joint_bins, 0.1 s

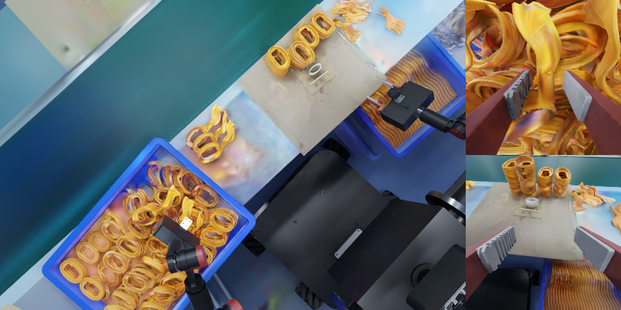R joints 66 -70 -70 -135 28 64 1, 308 -403 137, 77 0 -64, 1 -100 0, 70. L joints -119 -74 115 -102 -30 107 53, 489 366 113, 19 -14 -97, -98 -10 -18, 36. Camera 486 121 1530, 2 -3 -100, -73 -68 0

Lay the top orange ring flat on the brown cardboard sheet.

156 126 124 131 126 158 129 255 123 128 126 123 124 137 125 132
